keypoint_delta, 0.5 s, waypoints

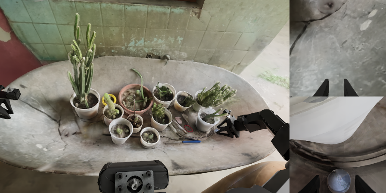R 467 703 389, -56 82 16, 47 15 87, 41. L -434 469 285, 18 98 2, 11 0 -99, 17. Camera 720, 6 76 65, 100 -8 0

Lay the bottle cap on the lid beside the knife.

R497509503499500496503501504 L500500500501500496500500505
